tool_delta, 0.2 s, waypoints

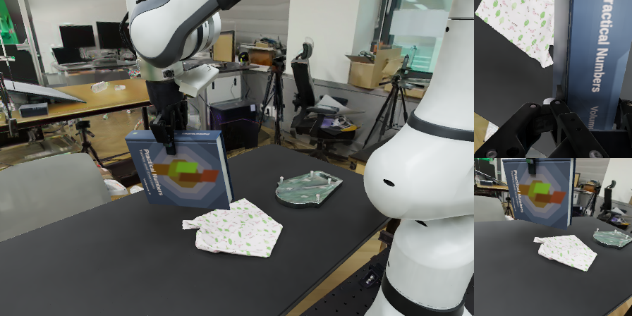R -146 279 694, 6 99 12, -27 14 -95, 44. Camera 580, 0 41 91, 100 0 0

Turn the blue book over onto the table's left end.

R463506458517492492460
